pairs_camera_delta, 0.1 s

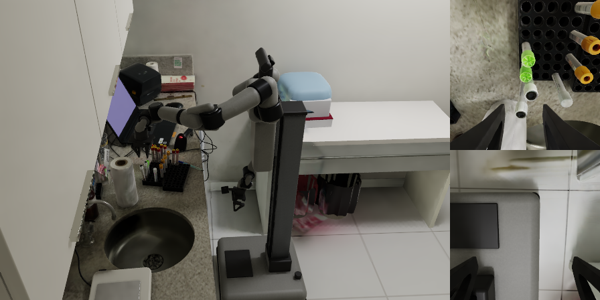R 56 316 2461, -30 80 52, -7 -56 82, 89. L -363 23 1883, -2 86 52, 99 8 -10, 35. Base. Camera 1224, 0 -83 -56

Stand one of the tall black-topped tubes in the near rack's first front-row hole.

R: position x=+0 y=+0 z=+0 | L: position x=+0 y=+2 z=+0 grip=+1
